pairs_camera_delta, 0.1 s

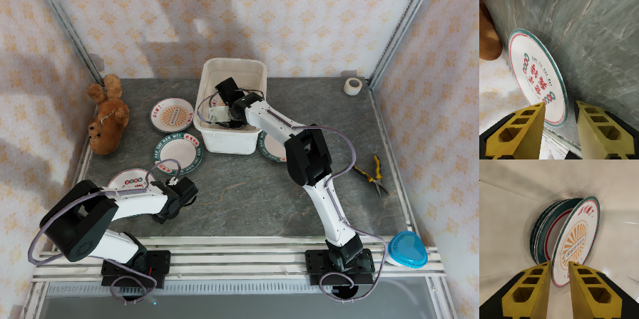R -18 -167 1074, -9 -10 99, -16 -98 -12, 23. L -302 147 975, -57 4 82, 60 70 38, 39. Camera 946, 0 -50 -87

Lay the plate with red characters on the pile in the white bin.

R: position x=+9 y=+24 z=+18 rotation rx=-7.1 ry=+1.1 rz=-0.1 grip=+17 | L: position x=-7 y=-15 z=+13 rotation rx=+1.3 ry=+0.9 rz=+0.7 grip=-9
